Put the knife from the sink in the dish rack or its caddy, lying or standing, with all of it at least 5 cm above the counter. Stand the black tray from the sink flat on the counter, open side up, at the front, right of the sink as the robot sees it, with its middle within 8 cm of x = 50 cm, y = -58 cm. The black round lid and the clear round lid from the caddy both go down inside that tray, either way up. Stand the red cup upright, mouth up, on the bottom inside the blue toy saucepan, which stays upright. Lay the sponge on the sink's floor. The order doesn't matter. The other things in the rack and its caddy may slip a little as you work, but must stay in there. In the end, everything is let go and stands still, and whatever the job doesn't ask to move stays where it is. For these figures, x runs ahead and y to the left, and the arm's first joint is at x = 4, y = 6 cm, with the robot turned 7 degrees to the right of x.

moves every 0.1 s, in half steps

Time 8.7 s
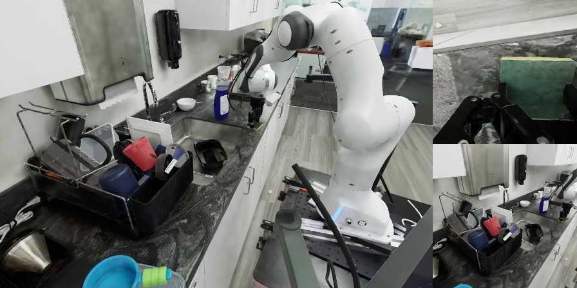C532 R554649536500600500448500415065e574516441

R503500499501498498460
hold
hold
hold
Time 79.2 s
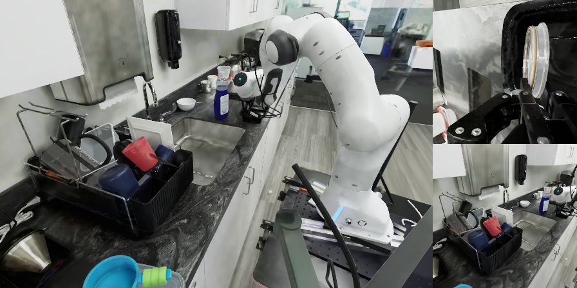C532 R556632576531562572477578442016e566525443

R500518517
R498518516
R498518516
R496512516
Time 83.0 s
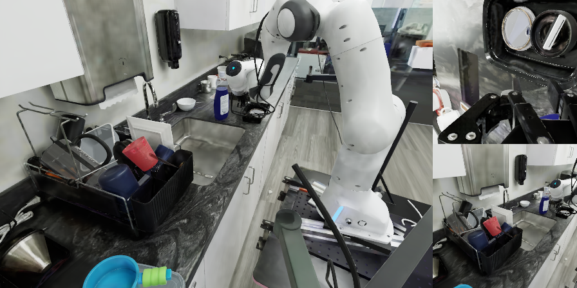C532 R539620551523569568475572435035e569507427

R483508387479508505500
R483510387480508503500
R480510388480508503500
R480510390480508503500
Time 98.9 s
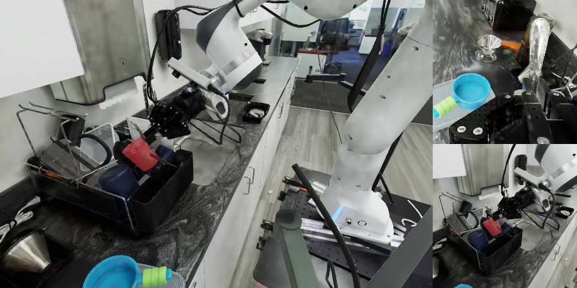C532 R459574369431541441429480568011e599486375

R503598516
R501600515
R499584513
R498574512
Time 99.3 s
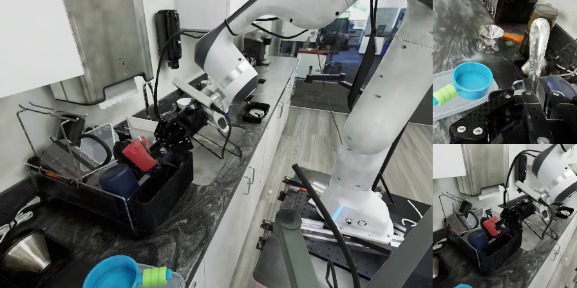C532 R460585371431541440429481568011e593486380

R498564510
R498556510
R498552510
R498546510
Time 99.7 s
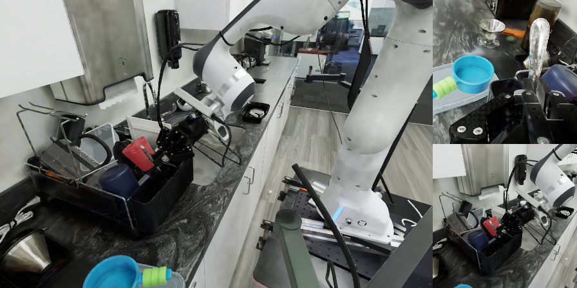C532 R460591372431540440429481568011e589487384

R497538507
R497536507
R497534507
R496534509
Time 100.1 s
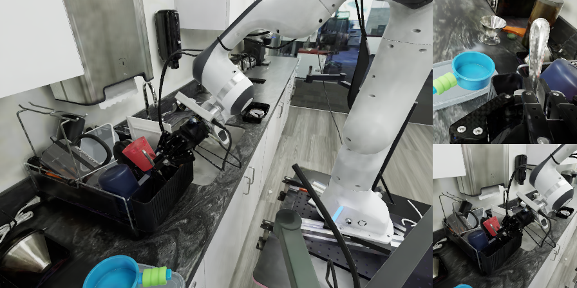C532 R460595372431540439429481568011e587487386

R498534510
R496532509
R496526509
R495520507
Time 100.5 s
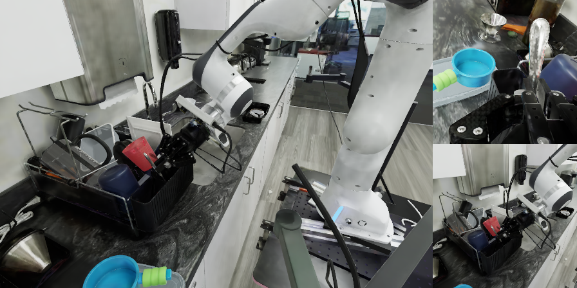C532 R461597373431540439429481568011e585487387

R495516507
R495514507
R495514507
R494514504
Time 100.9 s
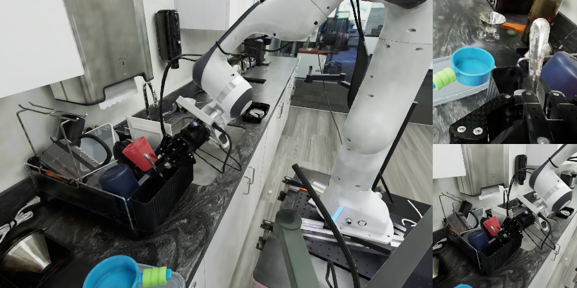C532 R461598373431541440429481568011e585488388

R496510500
R496506499
R497502497
hold
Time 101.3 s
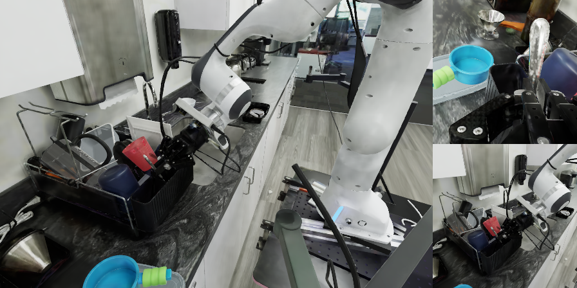C532 R460599374431541440430482569011e583488389

hold
hold
hold
hold
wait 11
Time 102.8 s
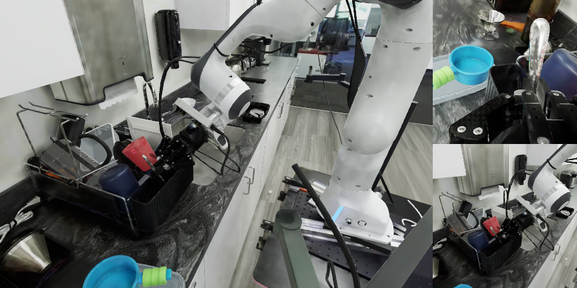C532 R460599373431541440430481569011e583488389

R503498499500500500523
R503498499500500500523
R503500499500500500522
R503500499500500500513
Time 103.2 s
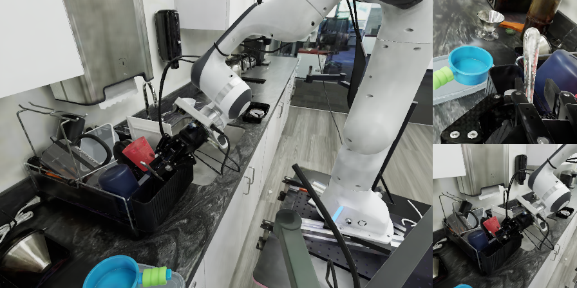C532 R460599373431541441430481569032e583488389

R504502500
R504504500
R504504500
R503502499
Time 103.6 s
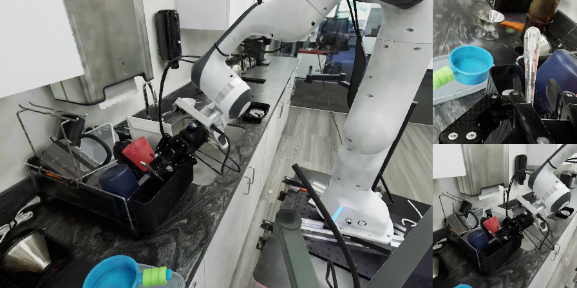C532 R460599373431541441430481569034e584488389

hold
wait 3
R521486517
R542474535
R550468543
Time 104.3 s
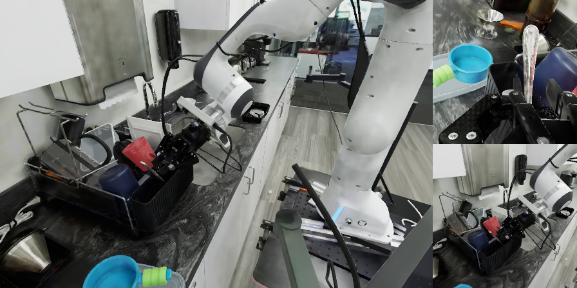C532 R462598376430541441431480569034e586487387

R553454539506488502500
R551446530514476503500
R537442516521464506500
R527442508527458508500
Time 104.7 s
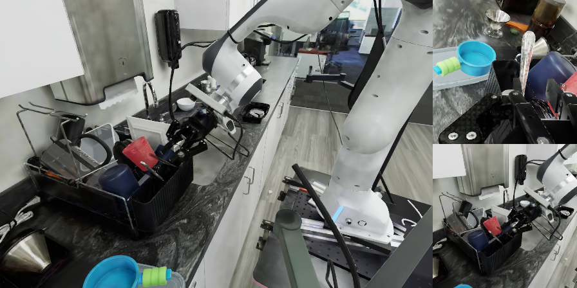C532 R467592380434543438426474562034e592486383

R516444502529454509500
R507444503529452509500
R502444505529452509500
R499446508529452509500
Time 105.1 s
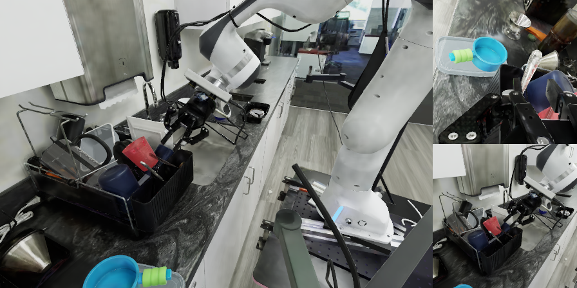C532 R470582379447550432415460536034e596486381

R498448510529452509500
R498448510531450509500
R498452512531450509500
R496454516532450512500
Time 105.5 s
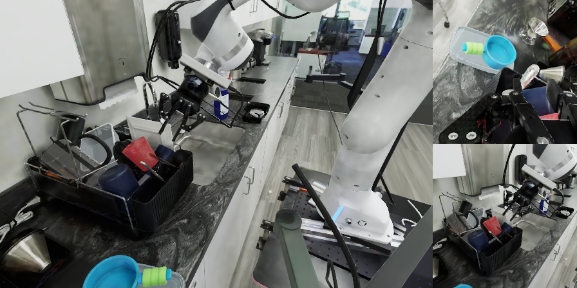C532 R470574378461559430412453509034e596486381

R493462519532450512500
R490468520532448512500
R485476522530448511500
R477482521530446511500
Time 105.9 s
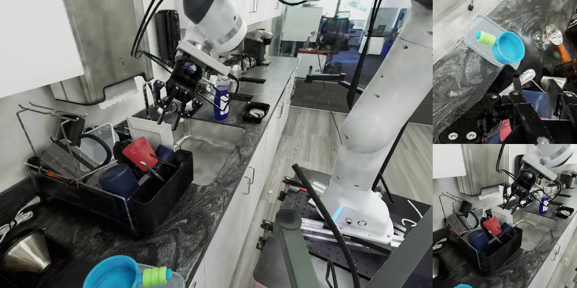C532 R470568379472569433417448481034e595486381

R470490523530446511540
R466494523531446509540
R462500526529446509540
R459502529529446509540
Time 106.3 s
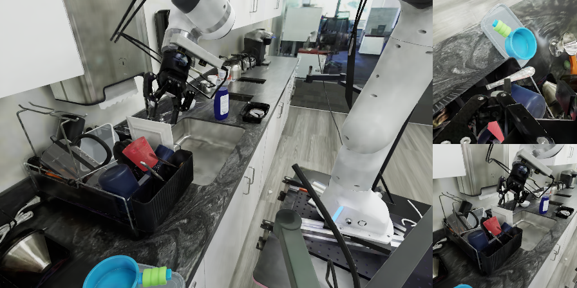C532 R467565380483578440428449454059e591486385

R454508532529446509533
R451512535528446511523
R448518536528446511514
R445524537529446509505
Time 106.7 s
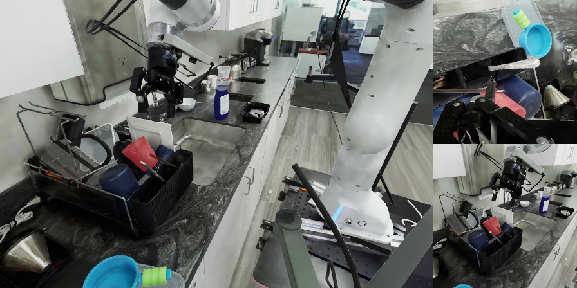C532 R463566383491587451444455430087e584488389

R442528540529446509500
R439530541529446509500
R439530541529446509500
R437532542529448509500
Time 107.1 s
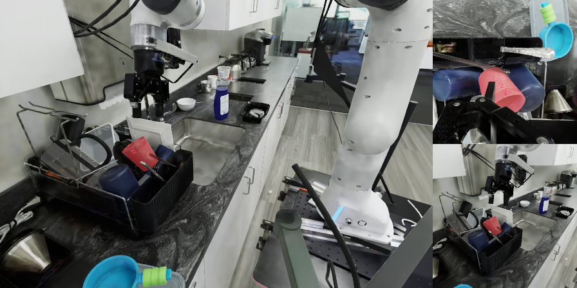C532 R457569386497593464466465413087e577490393

R437532542531448509500
R437534542530448511500
R439536541530448511500
R440540539530448511500
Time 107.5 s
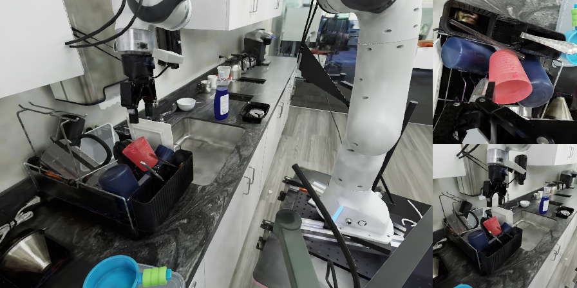C532 R452572389499597477487477404087e572492395

R447546533522462508500
R454548525514474508500
R461546524507484505500
R467542524505488504500
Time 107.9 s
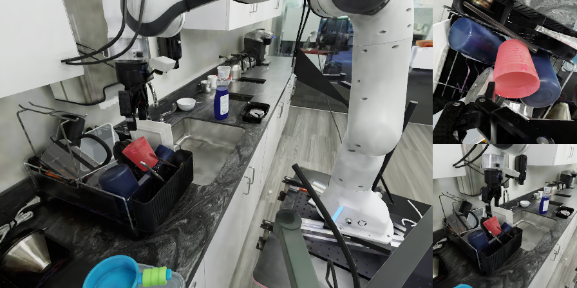C532 R448576390499599485501485401087e568494396

R471540525506490502500
R473538522506492502500
R473538520506492502500
R473538520504492501500
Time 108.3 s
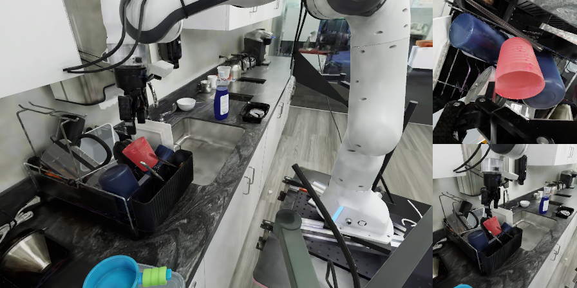C532 R447579390499599486503486401087e567495396

R477534521504492501500
R479528522503494503500
R479522522503494503500
R481520521504494501500
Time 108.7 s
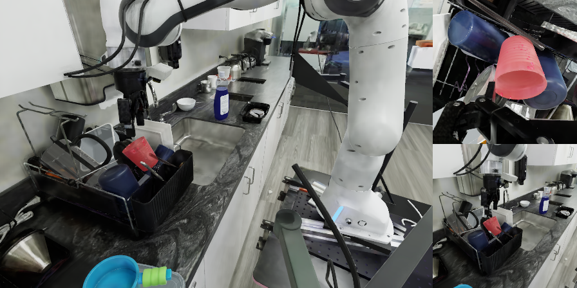C532 R446581390498599486503486401087e566496397

R483520521504494501500
R483520521504494501500
R485518518
R486512514
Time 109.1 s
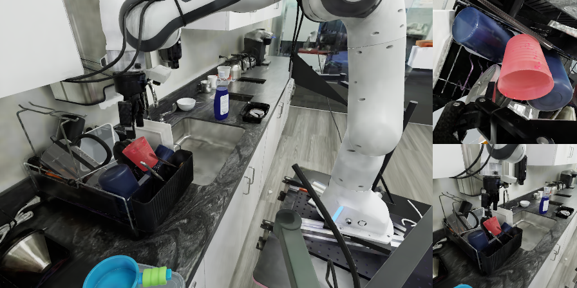C532 R445583392498599487506487401087e565496398

R490504509
R493498506
R499494504
R502496501
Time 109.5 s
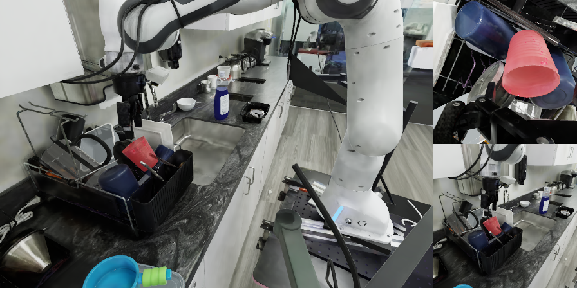C532 R443584393498599487506487401087e564497398

R504496500
R507498498
R507500498
R507500498
R507500498
R507500498
R507500498
R507500498
R507500498
R505500498
R504498500
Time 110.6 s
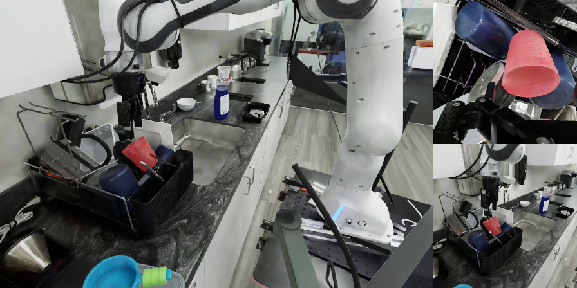C532 R444584393498599487506487401087e564497398

R504498500
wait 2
R501516496501502498500
R500532494500504496500
R498536493500504496500
R492540493
R488540493
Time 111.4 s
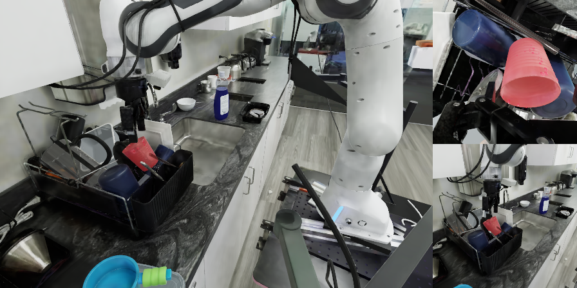C532 R446587392501599487506487401087e563498399

R483540494
R479536494
R478534496500504504500
R477532498500504504500
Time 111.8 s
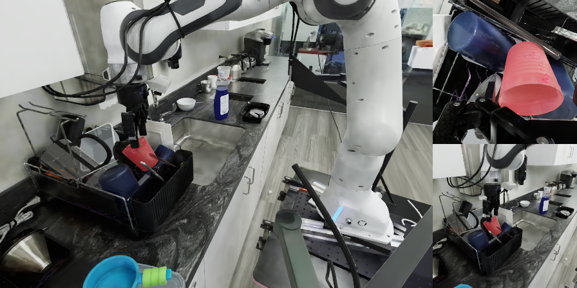C532 R447591392502599486506486401087e563498399

R477532498500504504500
R477530498501504503500
R477526498503504503500
R477520500502504505500
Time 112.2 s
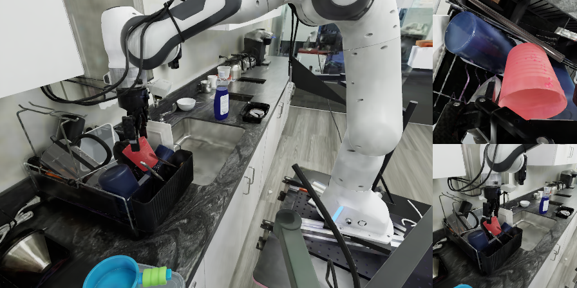C532 R447593391502599486506486401087e562498399

R477516500502504505500
R477514500500506504500
R478512500500506504500
R478512500500504504500
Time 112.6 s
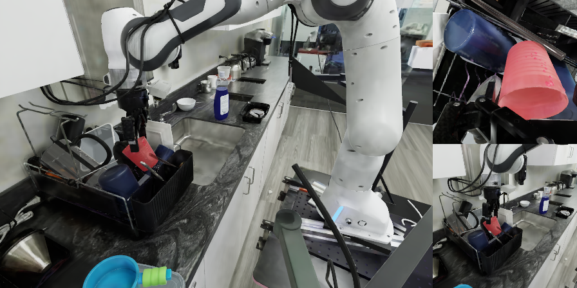C532 R446593391501599486505486401087e562499399

R481512499
R487510499
R491506501
R493500502
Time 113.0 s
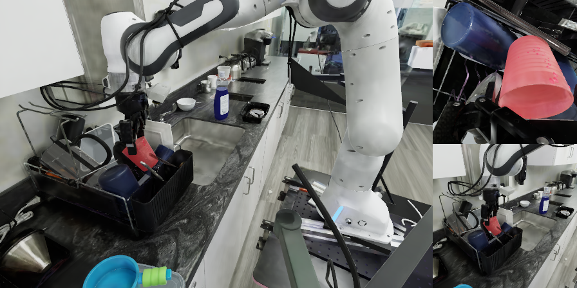C532 R444595391500599487504487401087e561499399

R496496500
R497494501
R498494499
hold
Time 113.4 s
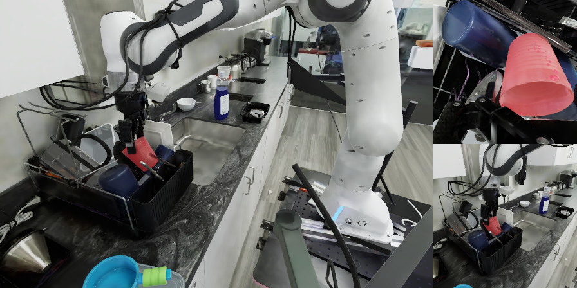C532 R444595391499599487504487401087e561499399

hold
hold
hold
hold
R502500501501500498460
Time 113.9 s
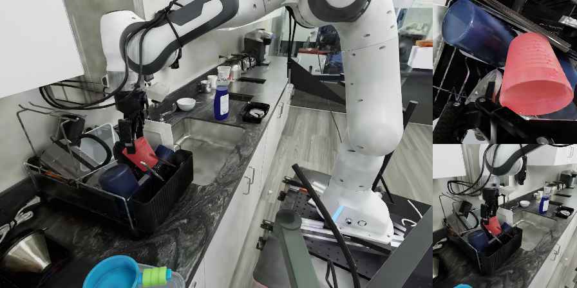C532 R443595391499599487504487401086e561499399

R502500501501500498460
R502500501501500498460
R502500501501500498460
R502502501501500498460
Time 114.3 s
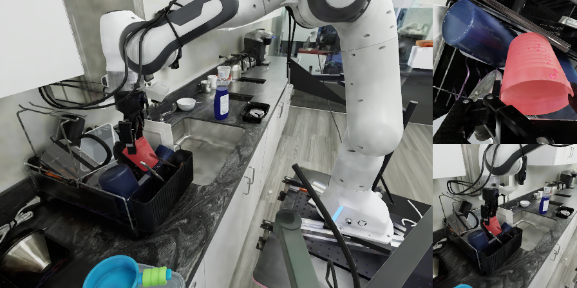C532 R443595391500599487504487401076e560500399

R502502501501500498460
hold
hold
hold
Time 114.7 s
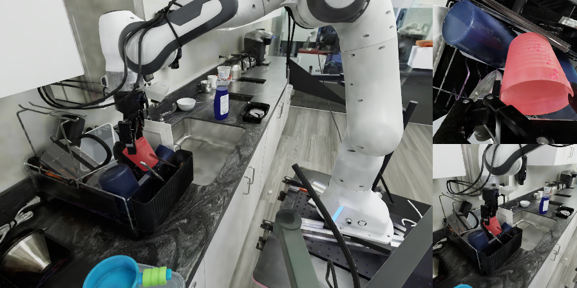C532 R443595391500599487504487401076e560500400

hold
R486470503
R468438505
R464402504503500516490
R465380497503500531490
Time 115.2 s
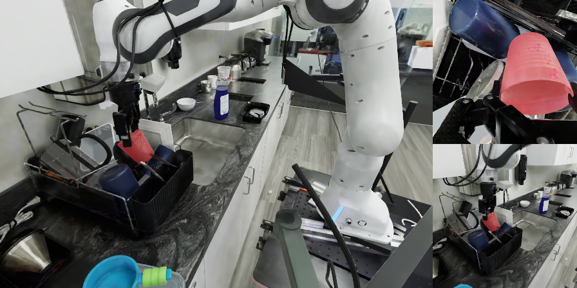C532 R440587392498599488505488401076e560499399

R481382478506500545490
R497386456507500554490
R515412431508498557490
R530438420509498555490
